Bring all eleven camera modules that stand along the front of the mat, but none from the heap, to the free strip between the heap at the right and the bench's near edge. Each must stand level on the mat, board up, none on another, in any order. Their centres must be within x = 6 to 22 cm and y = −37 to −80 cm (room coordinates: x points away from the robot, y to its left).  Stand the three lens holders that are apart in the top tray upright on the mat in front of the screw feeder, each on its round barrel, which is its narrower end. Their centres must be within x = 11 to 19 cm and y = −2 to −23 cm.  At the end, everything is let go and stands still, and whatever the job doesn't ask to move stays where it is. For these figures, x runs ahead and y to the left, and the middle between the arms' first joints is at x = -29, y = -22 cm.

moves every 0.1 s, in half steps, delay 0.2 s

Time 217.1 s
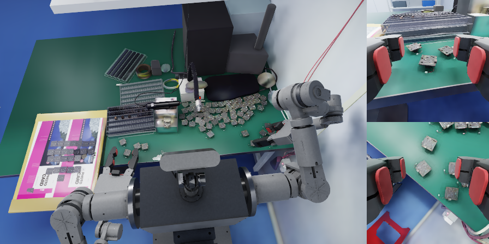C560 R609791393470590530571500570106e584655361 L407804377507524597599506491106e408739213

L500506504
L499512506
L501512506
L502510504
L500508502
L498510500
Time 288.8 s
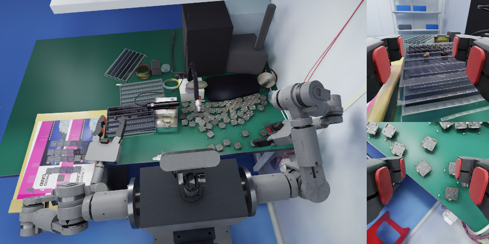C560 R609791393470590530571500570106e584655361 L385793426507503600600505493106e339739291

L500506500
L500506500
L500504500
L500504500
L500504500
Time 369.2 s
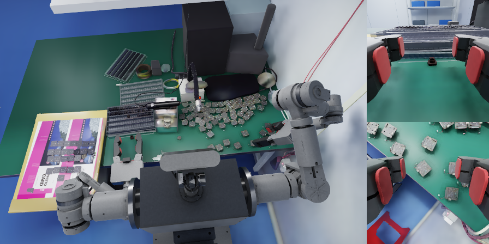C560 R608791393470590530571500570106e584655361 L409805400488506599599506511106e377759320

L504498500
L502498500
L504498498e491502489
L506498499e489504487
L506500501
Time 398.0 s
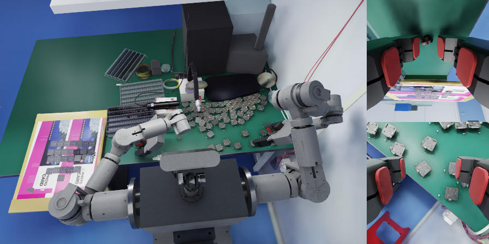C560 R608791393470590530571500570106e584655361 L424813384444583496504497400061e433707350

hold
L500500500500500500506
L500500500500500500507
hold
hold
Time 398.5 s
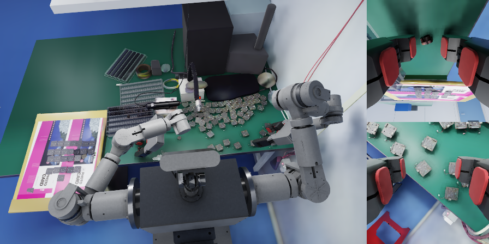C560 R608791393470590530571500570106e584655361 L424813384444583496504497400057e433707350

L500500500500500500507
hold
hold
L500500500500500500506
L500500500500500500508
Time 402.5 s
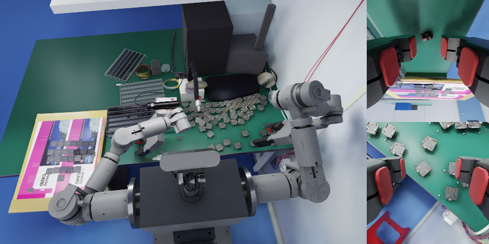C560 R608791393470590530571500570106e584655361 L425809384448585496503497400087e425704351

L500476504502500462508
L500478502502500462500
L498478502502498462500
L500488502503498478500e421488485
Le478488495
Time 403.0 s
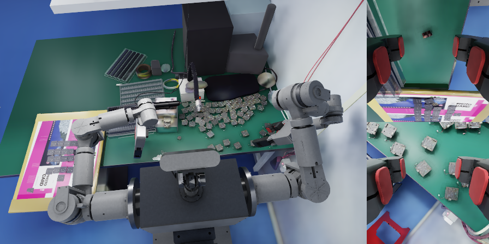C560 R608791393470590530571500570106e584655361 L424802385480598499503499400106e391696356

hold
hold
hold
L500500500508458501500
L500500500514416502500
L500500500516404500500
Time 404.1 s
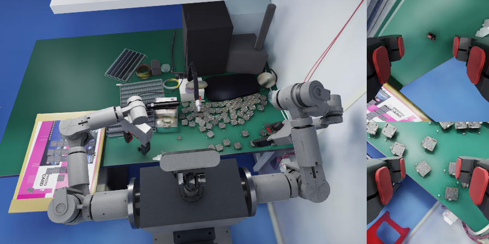C560 R608791393470590530571500570106e584655361 L424802385482598499591516463106e384692354

L500500500516404500500
L500500500518406500500
L502500500518404502500e504472498
L502500500516404502500e508468497
L502498500516404502500
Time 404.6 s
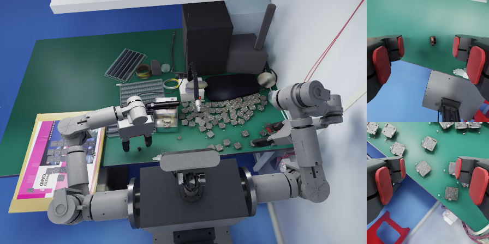C560 R608791393470590530571500570106e584655361 L424802385483598499588516544106e384689354

L500500500516404502500
L500500500518404500500
L500500500518404500500
L500500500516404502500e511464495
L502500500516404502500e600322457
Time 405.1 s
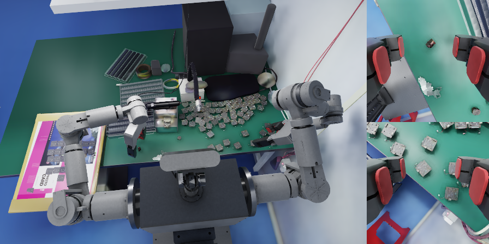C560 R608791393470590530571500570106e584655361 L425802385483599499518504598106e387680352

L502500502510444499500
L502498504505470495500e548416469
L495500507502490496500
L500504500500496496500
L500504500500496496500
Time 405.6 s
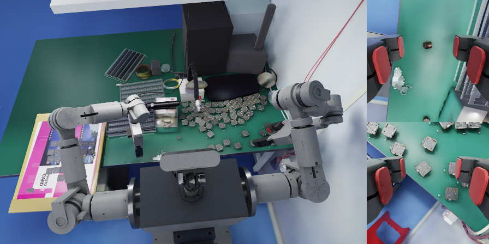C560 R608791393470590530571500570106e584655361 L424802385484599498475498597106e398660347

L500504500500496498500e523478489
L500504500498496498500e532472488
L500502500498496496500
L500504500500496496500
L500504500500496496500e515484492
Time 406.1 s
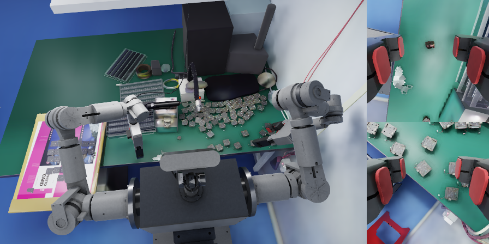C560 R608791393470590530571500570106e584655361 L425804384488599496472500596106e400657346

L500504500500494496500e521482490
L498504500500494496500
hold
Le510496497
Le514496498
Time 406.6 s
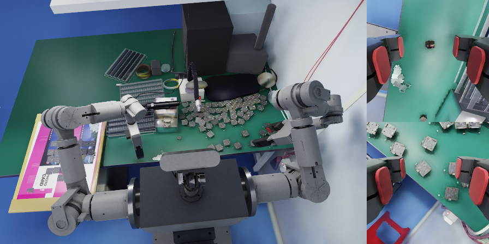C560 R608791393470590530571500570106e584655361 L424805384491599496468501595106e401655344

hold
hold
hold
L498506502
L496510502
L496512500e526496499
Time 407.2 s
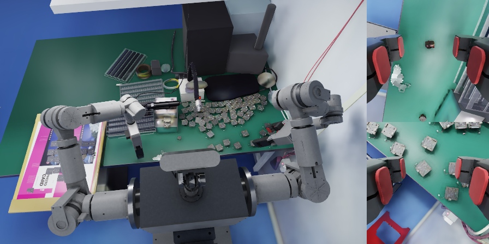C560 R608791393470590530571500570106e584655361 L424805384491600496468500595106e402654344

L498512500e532494498
L498510500
L498508500500498500500
L496506502
L498506502
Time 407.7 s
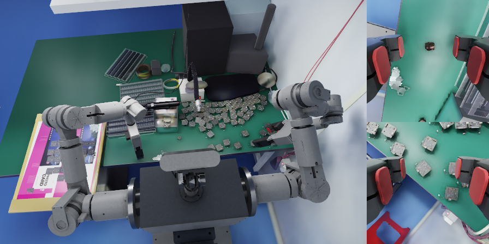C560 R608791393470590530571500570106e584655361 L423808384491600496467501595106e406654344

L498506500
L498506500e514500500
L498504502e514500500
L498504500
L500504502
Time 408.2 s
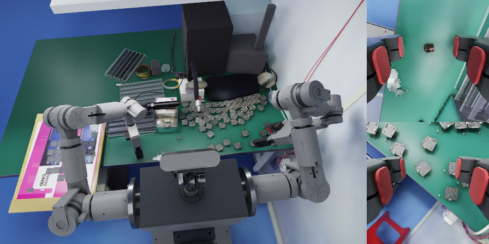C560 R608791393470590530571500570106e584655361 L423810384491599496467501594106e407654344

L500504500
L500504500
L500504502
L498504502
hold
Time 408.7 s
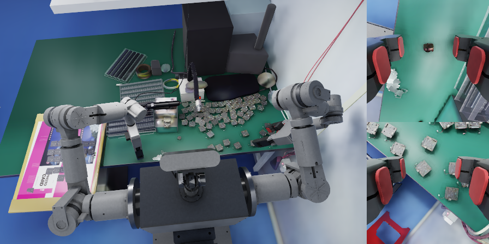C560 R608791393470590530571500570106e584655361 L423810384491600496467501594106e407655344

L500502500
L500504500
L500506502
L500506500
hold
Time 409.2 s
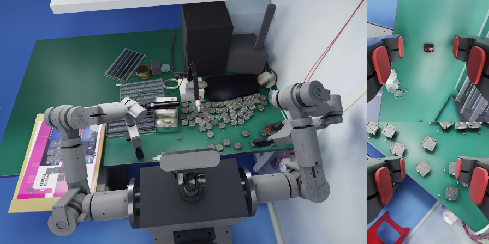C560 R608791393470590530571500570106e584655361 L423811384491600496467501594106e407655345

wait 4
L500502502
L500502500
L500504500
hold
L500504500
hold
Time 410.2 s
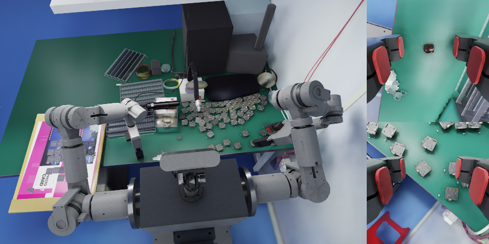C560 R608791393470590530571500570106e584655361 L423812384491600496467501594106e408656345

L500502500
L500504500
L500504500
L500504500
hold
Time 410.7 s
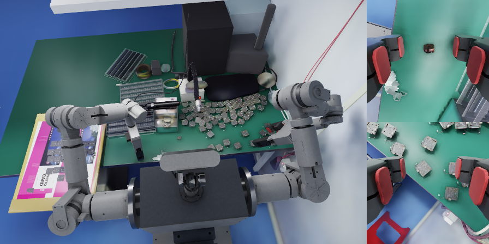C560 R608791393470590530571500570106e584655361 L423813384491600496467501594106e408656345

L500504500
hold
L500504500
hold
L498502500
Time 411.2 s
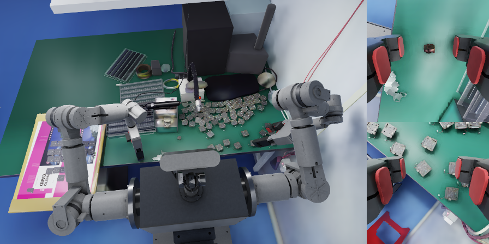C560 R608791393470590530571500570106e584655361 L423814384491600496467501594106e408656346

L498504502
L500500500
L500500500
hold
L500498500
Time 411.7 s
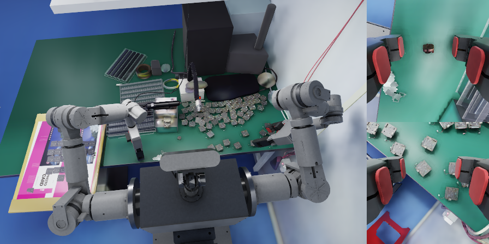C560 R608791393470590530571500570106e584655361 L423814384491600496467501594106e408657346

hold
hold
L498498498500500500460
L496496498500498500460
L498498498500498500490
L500498502500500500491
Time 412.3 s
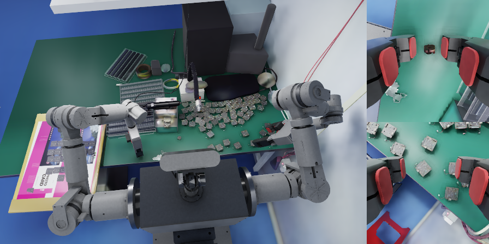C560 R608791393470590530571500570106e584655361 L423814383491599496467501594063e408657346

L500500502500500500505
hold
L500502500500500500505
L500504500500500500507
L500504500
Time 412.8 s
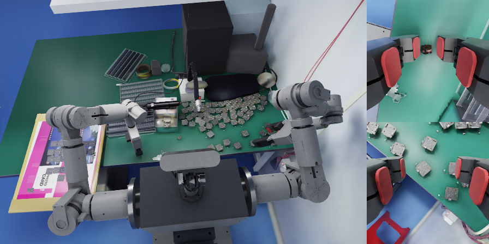C560 R608791393470590530571500570106e584655361 L422814384491600496467501594055e408657346

L500504500
L500504502500500500460
L500504500500500500460
L500504500500500500484
hold
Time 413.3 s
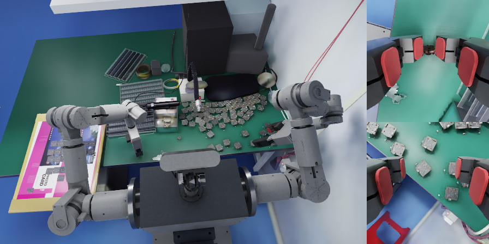C560 R608791393470590530571500570106e584655361 L422815384491600496466501594003e408657346

L500502500
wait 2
L500498500
L500480500
L500462500
L500444500
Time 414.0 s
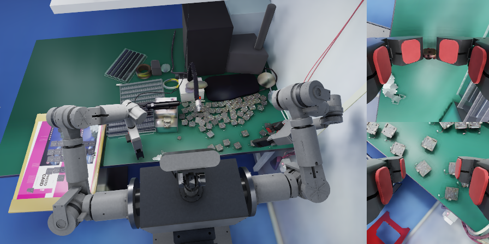C560 R608791393470590530571500570106e584655361 L422814384491599496466501594002e408656345

L500432500
L500458500
L500490500
L500500500
hold
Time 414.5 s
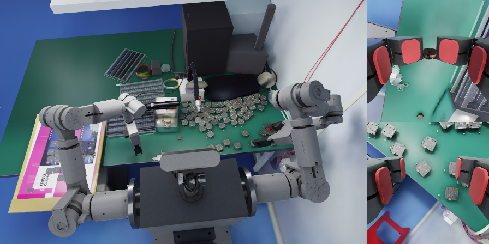C560 R608791393470590530571500570106e584655361 L423803385491600497466500594002e405651342

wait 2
L500500500496544500498
L500500500490588497498
L498500500490602497498
L496502500490600497498
L498498504491600495498
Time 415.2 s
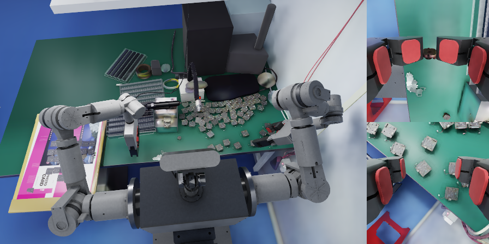C560 R608791393470590530571500570106e584655361 L423803384491599496518505598002e401654344

L498502498488602497498
L498500500490602497498e479516506
L498500500491600495498e479512504
L500500500491600495498
L498500500490602497498
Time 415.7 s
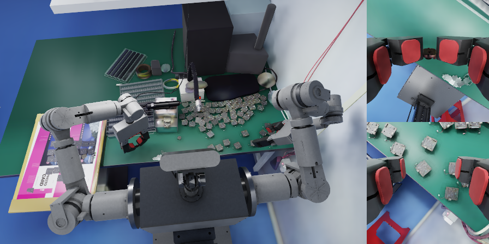C560 R608791393470590530571500570106e584655361 L423803384491600496594510532002e391660346

L498500502490602497498
L498500500491600495498
L498500500491600495498
L498500502490602497498e487516505
L498500500490602497498e492512503
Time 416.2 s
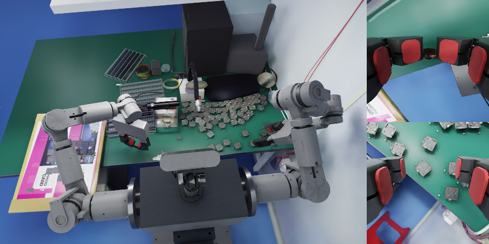C560 R608791393470590530571500570106e584655361 L422803384491600496585506448002e385665347

L500500500491600495498
L512498503501554490498
L522494503510510485498
L516494502510498487498
L517492508510496487498
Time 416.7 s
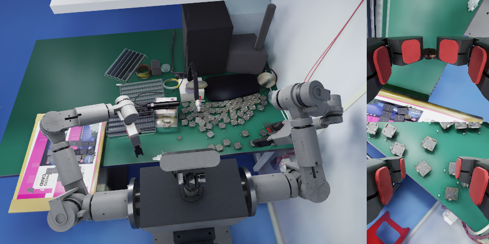C560 R608791393470590530571500570106e584655361 L424803383496600499538501408002e378668346

L523492509512494483498
L525492507512496483498
L523492509512496483498
L525492507514496482498
L523492509514496482498
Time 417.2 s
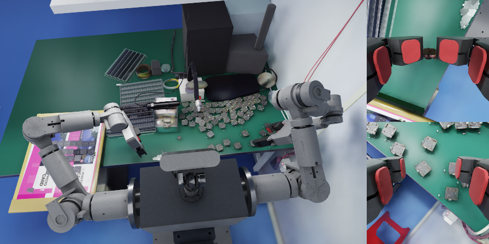C560 R608791393470590530571500570106e584655361 L430801385510599510542504409002e365668340

L523494507512496483498
L525494507512496481498
L523492511512496483498e431598474
L523494509512496483498
L525494511514496482498
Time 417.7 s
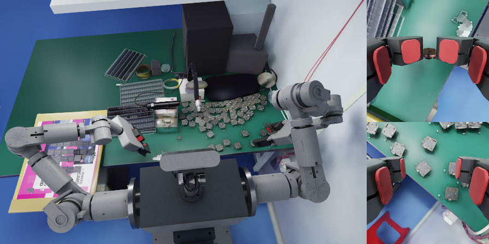C560 R608791393470590530571500570106e584655361 L438798387526594522546508412002e351681331

L520504502510494483498
L518506502510494483498
L526504503512496481498
L518508502510496485498
L522508501510496483498
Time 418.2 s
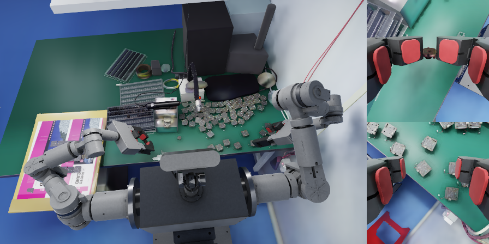C560 R608791393470590530571500570106e584655361 L443797390539585535551511415002e349728320

L528504503510494481498e638674424
L526508499508494483498e669648431
L527502507512494481498e669602433
L528506503512494481498e667568431
L526502505512492483498e651536445
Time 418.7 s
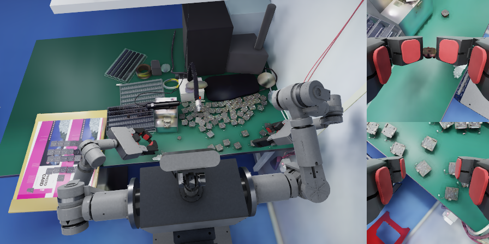C560 R608791393470590530571500570106e584655361 L448798392550574545556512418002e381767303

L524508503512492483498e608518438
L530504505514492482498e556512420
L525504507514492484498e519508406
L514502502507496491498
L516506500507496489498
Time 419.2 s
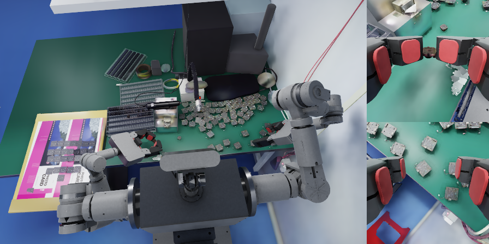C560 R608791393470590530571500570106e584655361 L455800394559560554561510422002e410775285

L521504509512496485498e487498420
L521506509512496485498e471496420
L512504503507498491498
L510506503505496491498
L515502508507496489498e485494458
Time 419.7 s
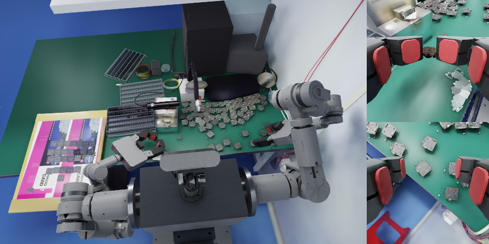C560 R608791393470590530571500570106e584655361 L459801395563549560564510424002e408775268

L515504508507498489498e471494458
L515504506507498489498
L511502505507498491498
L510502503505498493498e484494478
L510502503505498493498e476494479
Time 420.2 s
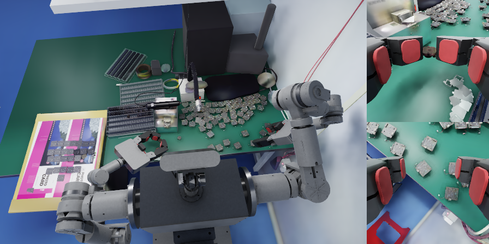C560 R608791393470590530571500570106e584655361 L463802397566538565567510426002e406774260

L508504503505498493498
L507502505505498495498
L508500503503498494498
L506500503503498494498e481496490
L506502503505500495498e477496491
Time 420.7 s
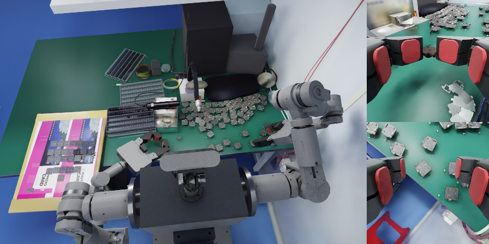C560 R608791393470590530571500570106e584655361 L465803397567532567568508427002e404773256

L506502503
L505500505502498496498
L504500502
L502500500e484498496
L502502502502500498498e480498496
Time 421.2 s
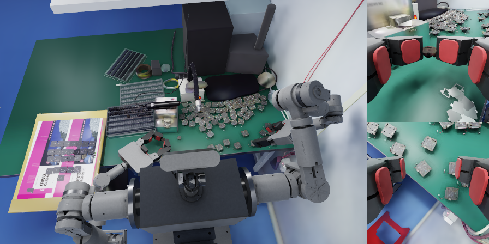C560 R608791393470590530571500570106e584655361 L467803398568528568569508428002e402772254

L504500502502500496498
L504500502502498496498
L504500502
L504502502502500496498
L504500502
